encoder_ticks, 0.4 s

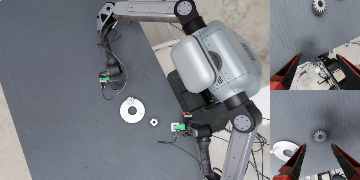R joints 22 141 -60 -20 -87 111, 365 -189 68, 0 0 -100, -48 -88 0, 62. L joints 4 131 -18 54 88 -85, 146 148 75, 7 -35 -93, -34 -89 31, 90. Camera 449 189 1406, -11 -22 -97, -91 42 1
2293,3647,1367,1815,1056,3312,62,2097,3536,1840,2662,3044,1079,90

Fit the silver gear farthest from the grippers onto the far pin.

2293,3634,1367,1811,1059,3306,62,2097,3536,1840,2662,3044,1079,90
